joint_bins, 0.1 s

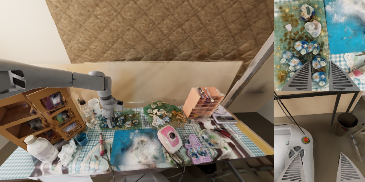R joints -127 -1 17 -112 8 -6 16, 25 -341 -198, 49 2 -87, -1 -100 -3, 119. L joints -45 51 114 -113 -24 54 -55, 466 202 37, -1 0 -100, -100 6 1, 53. Base. Camera 53 27 618, 81 0 -58, 0 -100 0

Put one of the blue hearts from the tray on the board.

128 128 128 128 128 128 128 253 128 128 128 128 128 128 128 114 128 128 128
